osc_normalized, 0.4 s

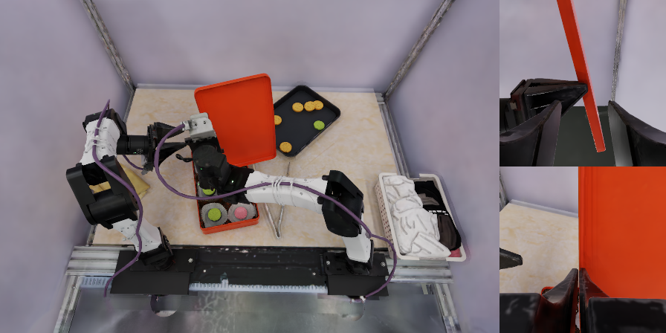R 315 171 292, 98 22 -3, 22 -97 10, 2. L 303 246 264, 24 -90 -36, 97 26 -1, 47. Camera -149 42 932, 48 0 -88, 2 -100 1

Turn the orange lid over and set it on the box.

[-0.018, 0.072, 0.024, -0.030, -0.066, 0.037, 1.00, 0.003, -0.004, -0.001, 0.001, 0.012, 0.000, -0.13]
